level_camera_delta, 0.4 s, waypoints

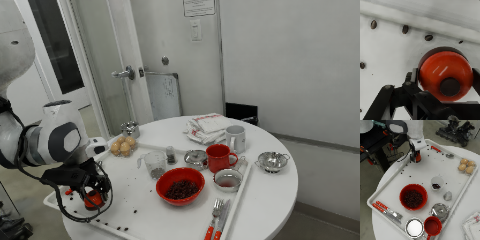R -355 519 580, 0 100 0, -97 0 22, 68. Camera 576, -6 43 90, 99 14 0

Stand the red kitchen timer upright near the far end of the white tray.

R535493658500467501460
